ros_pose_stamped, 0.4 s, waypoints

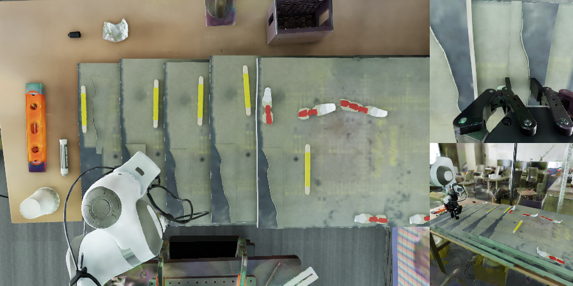R 460 194 55, 0 0 -100, -4 100 0, 38. Camera 614 9 1046, -6 -1 -100, 2 -100 1
pose: {position: {x: 0.4603, y: 0.1942, z: 0.0546}, orientation: {x: 0.018, y: -1.000, z: -0.001, w: 0.000}}
gripper: {position: 0.0379}

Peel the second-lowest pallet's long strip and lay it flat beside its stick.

pose: {position: {x: 0.4603, y: 0.1962, z: 0.1226}, orientation: {x: 0.014, y: -1.000, z: -0.001, w: 0.004}}
gripper: {position: 0.0000}
